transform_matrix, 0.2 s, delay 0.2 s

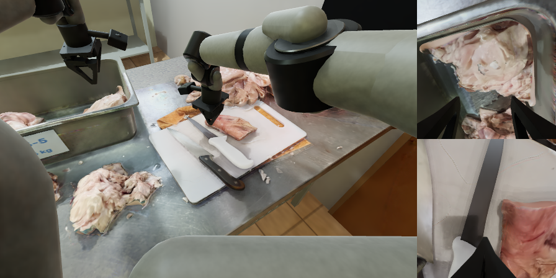R 554 47 62, 1 1 -100, 82 -57 1, 0. L 572 363 213, 10 3 -99, -98 -18 -10, 51. Base. Camera 63 59 502, 69 -1 -73, 0 -100 2
right matrix: 0.575 0.818 0.011 0.554 0.818 -0.575 0.006 0.047 0.011 0.005 -1.000 0.062; gripper: 0.000
left matrix: 0.184 -0.978 0.097 0.572 -0.983 -0.181 0.034 0.363 -0.016 -0.101 -0.995 0.213; gripper: 0.051
base: 0.000 0.000 0.000

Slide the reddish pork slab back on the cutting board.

right matrix: 0.581 0.814 0.008 0.552 0.814 -0.581 0.003 0.042 0.007 0.005 -1.000 0.054
left matrix: 0.184 -0.978 0.095 0.572 -0.983 -0.181 0.035 0.363 -0.017 -0.100 -0.995 0.213
base: 0.000 0.000 -0.001
